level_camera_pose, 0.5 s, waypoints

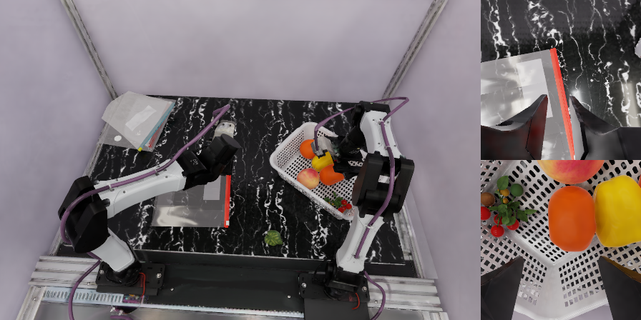R 340 842 534, -26 96 -5, -11 2 99, 84. L -53 783 516, 17 61 77, 98 -1 -21, 26. Camera 967, 0 83 55, 100 0 0
R585710384474596495489502599084 L487696379517561577598499479026

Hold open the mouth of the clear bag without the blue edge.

R585710384474596495489502599083 L494723373466547582578563496049
